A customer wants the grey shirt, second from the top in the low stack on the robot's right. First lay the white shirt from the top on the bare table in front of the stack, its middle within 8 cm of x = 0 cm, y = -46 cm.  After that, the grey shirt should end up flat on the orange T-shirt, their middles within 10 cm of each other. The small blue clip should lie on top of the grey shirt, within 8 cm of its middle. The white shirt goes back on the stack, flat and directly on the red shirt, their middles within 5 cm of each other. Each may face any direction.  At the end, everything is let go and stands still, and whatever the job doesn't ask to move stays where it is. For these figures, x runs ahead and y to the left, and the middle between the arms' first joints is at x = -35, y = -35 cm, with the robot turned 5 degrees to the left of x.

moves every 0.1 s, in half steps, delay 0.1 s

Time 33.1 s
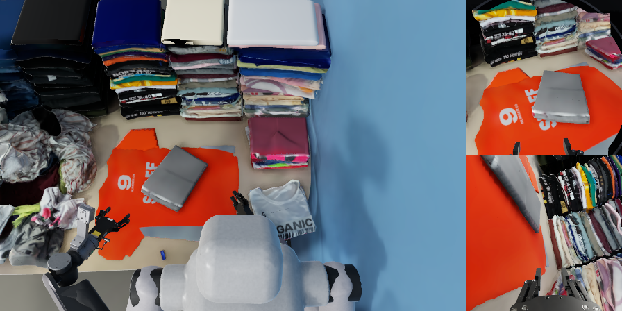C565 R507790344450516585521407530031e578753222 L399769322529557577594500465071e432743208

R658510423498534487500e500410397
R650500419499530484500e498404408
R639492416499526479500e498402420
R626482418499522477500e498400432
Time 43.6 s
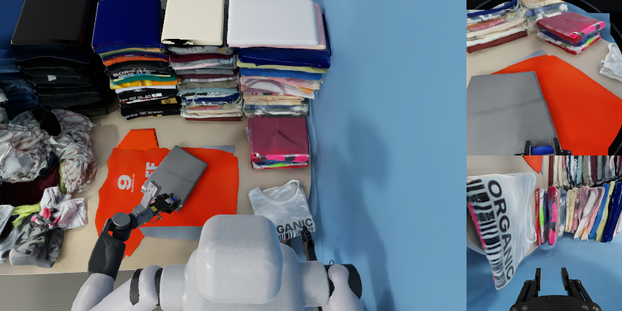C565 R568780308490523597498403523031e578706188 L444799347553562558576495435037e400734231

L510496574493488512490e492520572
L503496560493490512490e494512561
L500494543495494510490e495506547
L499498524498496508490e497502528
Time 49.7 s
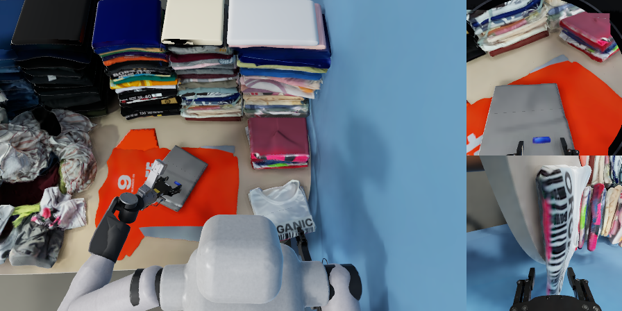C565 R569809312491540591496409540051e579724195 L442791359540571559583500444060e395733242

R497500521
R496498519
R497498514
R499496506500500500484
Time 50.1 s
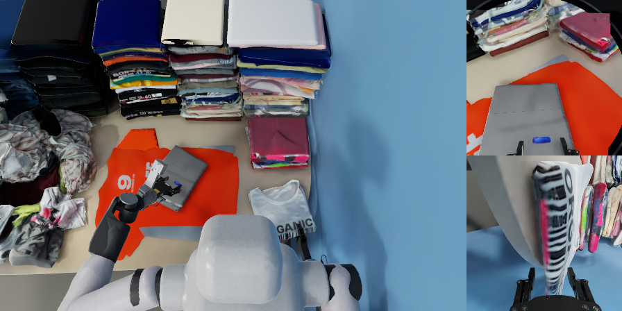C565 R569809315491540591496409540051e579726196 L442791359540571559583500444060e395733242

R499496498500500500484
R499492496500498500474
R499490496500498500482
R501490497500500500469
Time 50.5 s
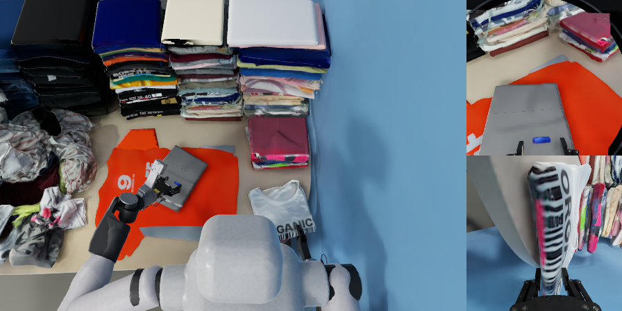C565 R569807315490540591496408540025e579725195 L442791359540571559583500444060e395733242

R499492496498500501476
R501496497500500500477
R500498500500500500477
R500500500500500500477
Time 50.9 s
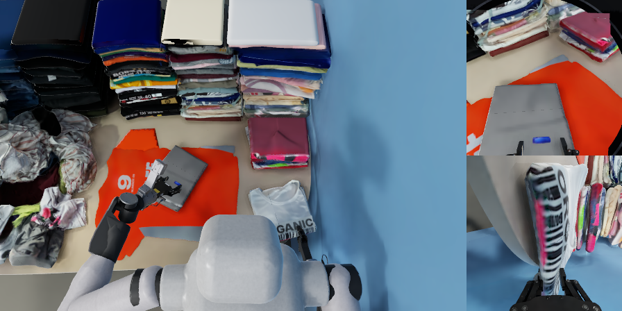C565 R569806314490541591496409541024e579724195 L442791359540571559583500444060e395733242

hold
R498496501507500500490
R498494501513500501490
R500496500521500503490
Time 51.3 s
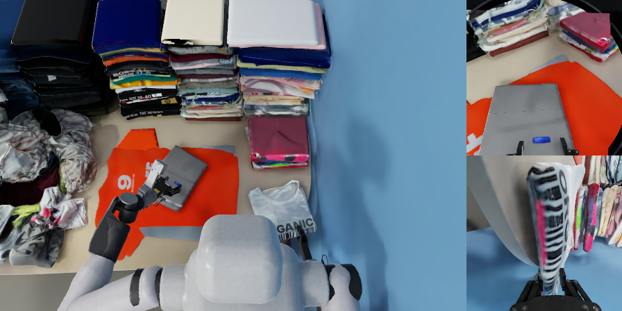C565 R569805314490536593496407536024e579725195 L442791359540571559583500444060e395733242

R498492501528500503490
R497492499528498503490
R498490501528498503490
R498484501525500502490
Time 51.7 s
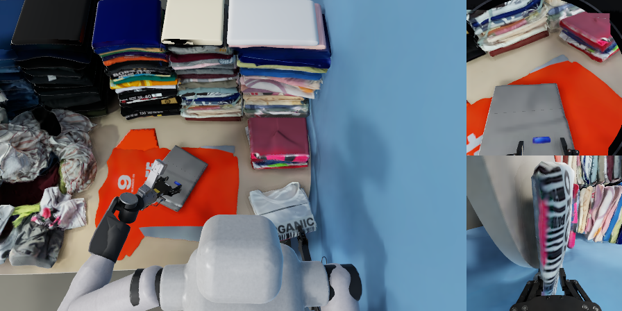C565 R569803314490518598498402518024e578729197 L442791359540571559583500444060e395733242

R498478501524500504490
R495460510518500502490e509506506
R493450519514500503490
R489424534513498501490
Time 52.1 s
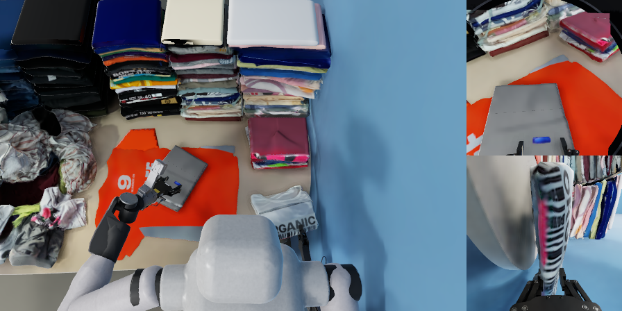C565 R568795316490502599500400502024e578731198 L442791359540571559583500444060e395733242

R489412541507498500490
R487400554507500500490
R483400559507500500490
R490438535
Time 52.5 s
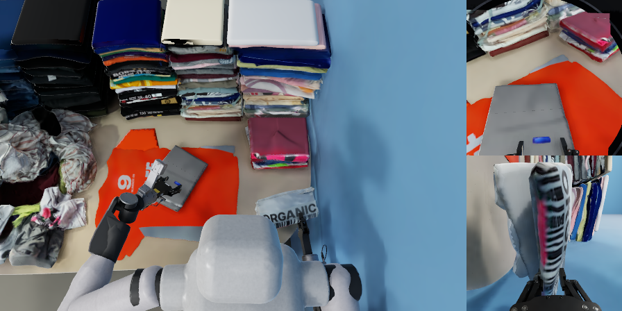C565 R565778326489498599500400498024e579729197 L442791359540571559583500444060e395733242

R498474511
hold
hold
hold
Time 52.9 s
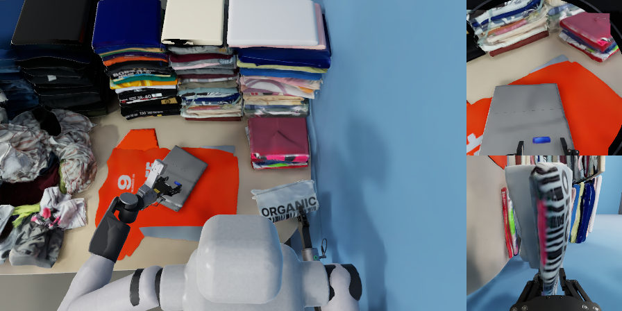C565 R565775327489497599500400497024e579730198 L442791359540571559583500444060e395733242

R502476539503504501490
R505454578504508499490
R504440586508508502490
R501448575508506502490
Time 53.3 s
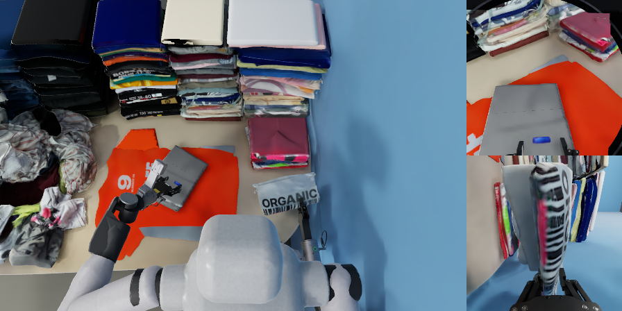C565 R566771336493497600499400497024e578733200 L442791359540571559583500444060e395733242

R502458568507506500490
R498466570506504501490
R495472573e508550552
R495474573503502501490e510550556
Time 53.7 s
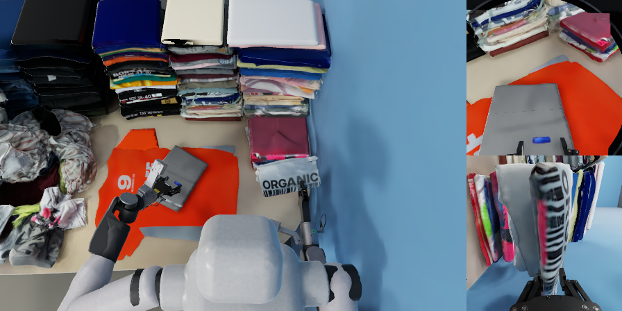C565 R567764352497495600500400495024e577744209 L442791359540571559583500444060e395733242

R493482574
R492486575503502501490
R493490576
R491488578
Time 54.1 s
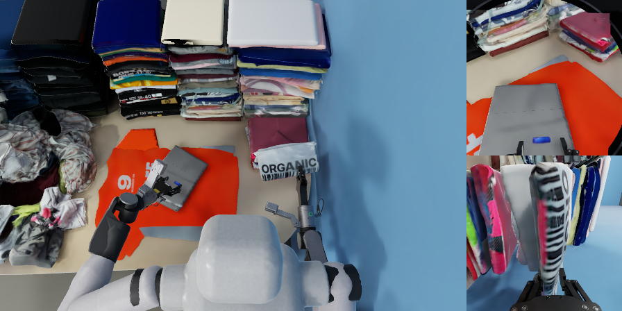C565 R566762364498495600500400495024e578752219 L442791359540571559583500444060e395733242

R493488576503502501490
R493488576
R491488578500502500490
R491488578
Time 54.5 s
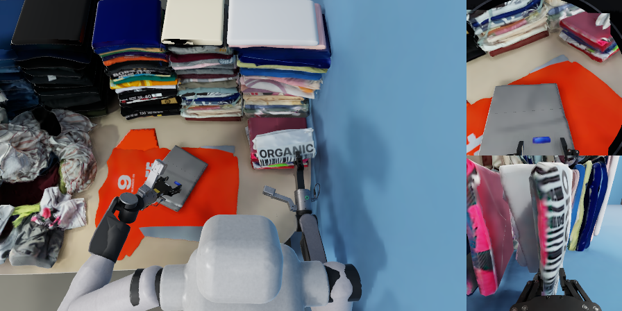C565 R564762381499496600499400496024e576760235 L442791359540571559583500444060e395733242

R490486576503502501490
R493488576
R491490578501502502490e502512580
R491488578e504508579
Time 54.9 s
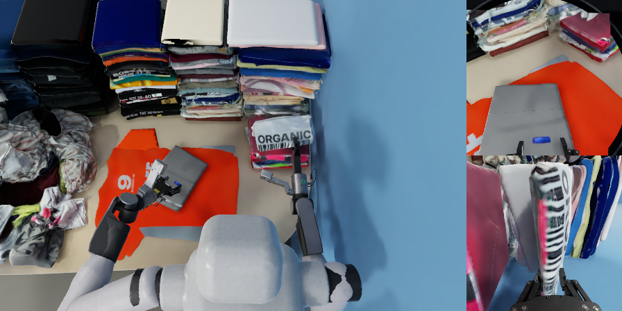C565 R563761396501496600500400496024e574764249 L442791359540571559583500444060e395733242

R491500570499500498490
R492512565
R494528538494500499490
R494536513491500501490
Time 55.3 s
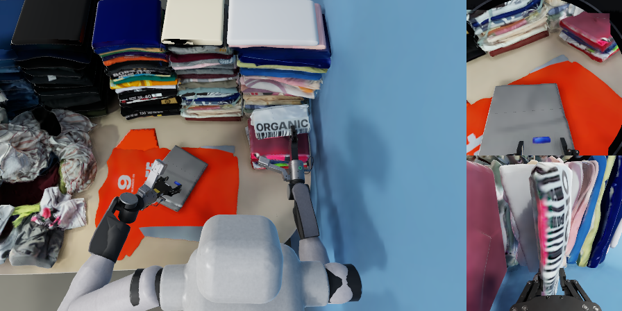C565 R562764408502498600499400498024e574765260 L442791359540571559583500444060e395733242

R497532492491500501490
R498524482491500501490e513498484
R500514460486502500490e518498465
R501506442483504499490
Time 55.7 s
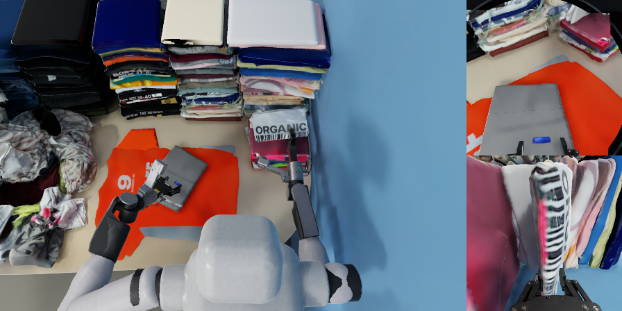C565 R563770404503507600500400507024e575764257 L442791359540571559583500444060e395733242

R501502435481504500490
R502508434478504500490
R502518444477504501490
R501528454478502503490
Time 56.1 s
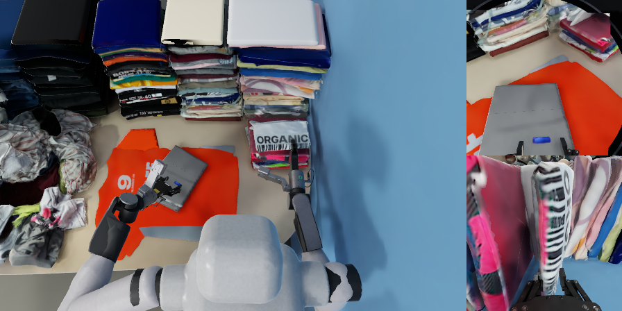C565 R563771393506520598501402520024e577764249 L442791359540571559583500444060e395733242

R501536468479500501490
R502538482481500500490
R503528491486500500490
R502520496494500502490
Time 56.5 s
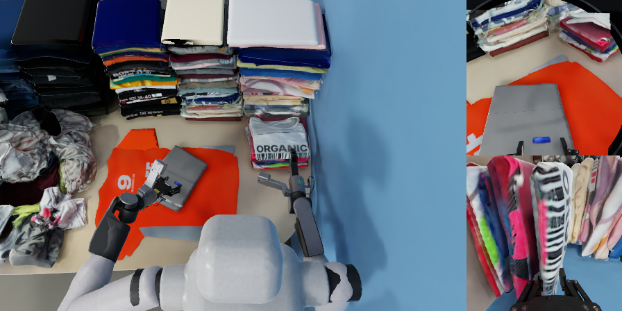C565 R564780386506536593502407536024e578763246 L442791359540571559583500444060e395733242

R500518500
R500522500
R499522498
R497518499497500499490
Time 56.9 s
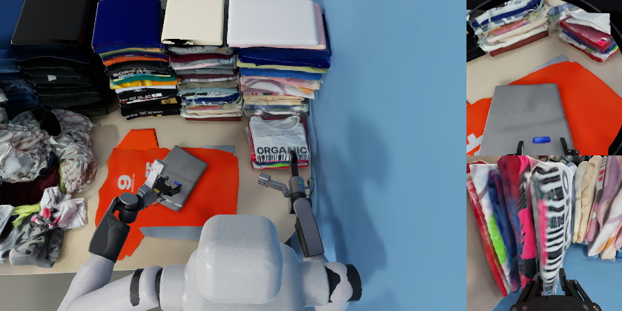C565 R564783387506536593503407536024e578763246 L442791359540571559583500444060e395733242

R497518499
R497516499
R497514499
R497510499
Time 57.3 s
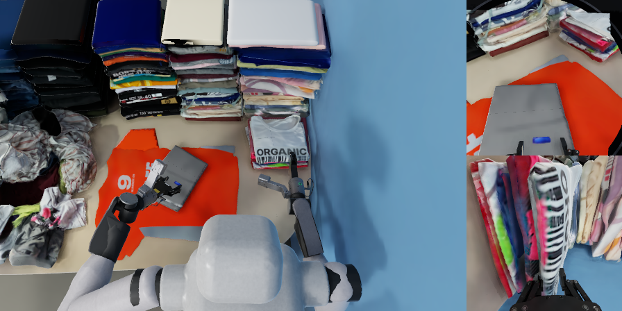C565 R564786386507537593502407537024e577763246 L442791359540571559583500444060e395733242

R496506501
R496502501
R496500501
hold
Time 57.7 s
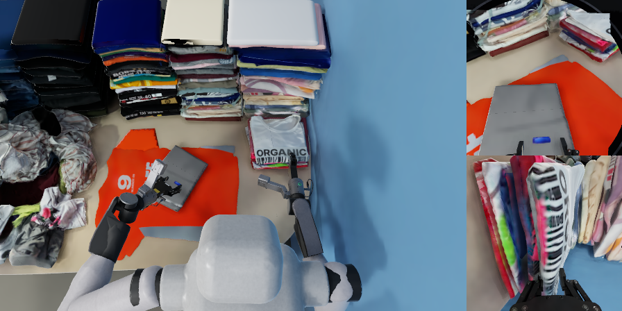C565 R564787386507537593502407537024e577763246 L442791359540571559583500444060e395733242

hold
R497498499500500500514
R498494497500500500511
R498492475502502499517
R498494456503504501510
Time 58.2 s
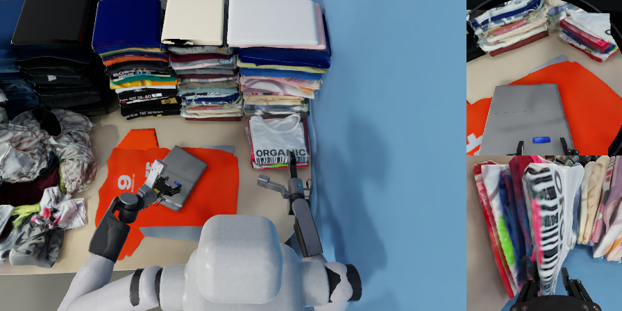C565 R564785385507536593502407536035e577763244 L442791359540571559583500444060e395733242

R496502464501502502506
R498498471502502499500
R500490471503504498500
R498490471
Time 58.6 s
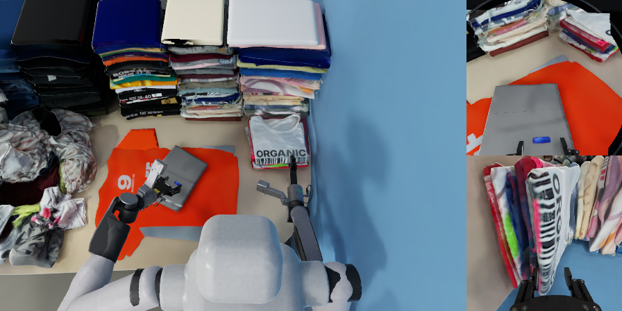C565 R563784379509534594503406534041e576761238 L442791359540571559583500444060e395733242

R498492475503502501500
R499494479
R498498482500502500500
R500496486503502501500
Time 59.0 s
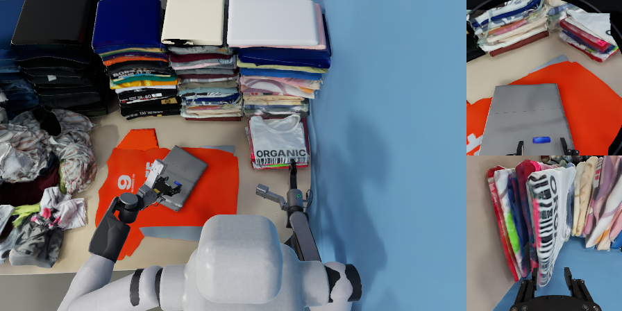C565 R563782375510533594503405532041e576760234 L442791359540571559583500444060e395733242

R500496486e508494487
R499498484500502500500e511492488
R500496488
R498498494
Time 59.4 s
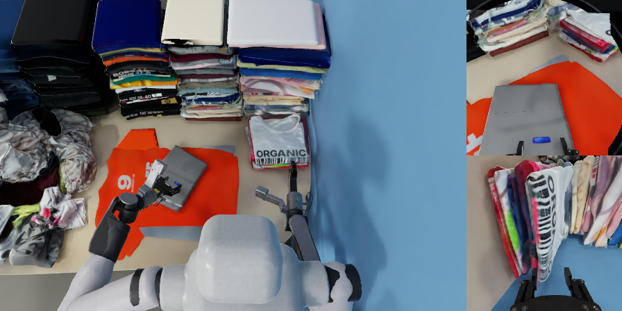C565 R563781372511531594504405531041e577759232 L442791359540571559583500444060e395733242

hold
hold
hold
hold
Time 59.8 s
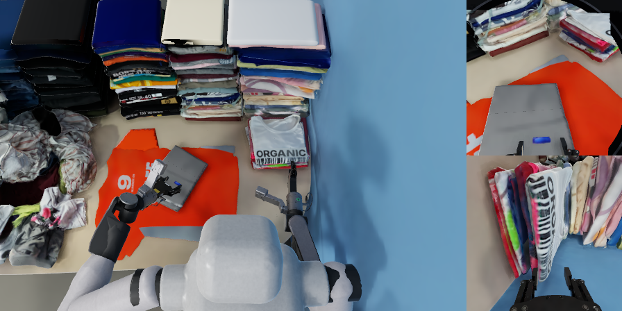C565 R563781372511531594504405531041e577759231 L442791359540571559583500444060e395733242

hold
hold
hold
hold
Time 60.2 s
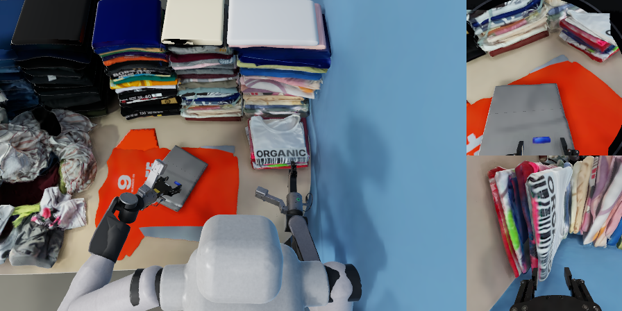C565 R563781372511531594504405531041e577759231 L442791359540571559583500444060e395733242

hold
hold
hold
hold
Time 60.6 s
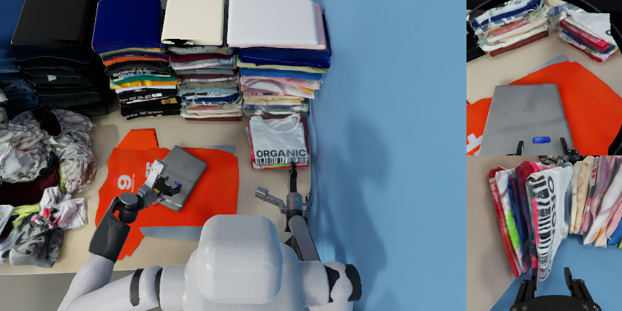C565 R563781372511531594504405531041e577759231 L442791359540571559583500444060e395733242

done
